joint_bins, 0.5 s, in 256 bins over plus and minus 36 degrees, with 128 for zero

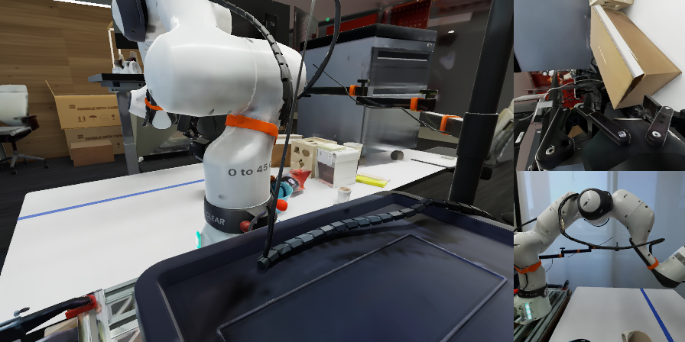R joints 3 49 -12 -81 -74 118 35, 738 -284 206, 11 -93 -34, -4 34 -94, 89. Camera -372 213 376, 79 -54 -31, -56 -83 0

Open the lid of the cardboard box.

112 144 125 144 121 144 126 254
